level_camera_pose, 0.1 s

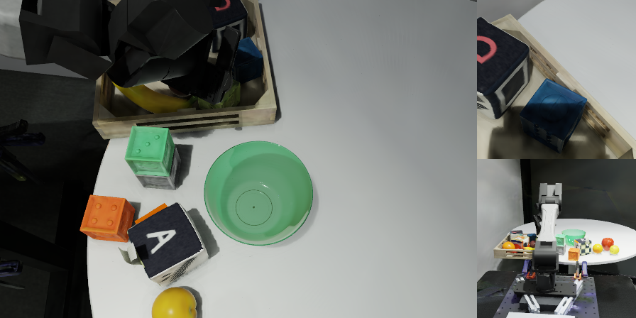R -52 445 356, 45 61 65, 84 -5 -54, 74. Camera 543, -1 90 43, 100 1 0
R487611339545561565584495446074

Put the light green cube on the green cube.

R490616342546562563583495444074
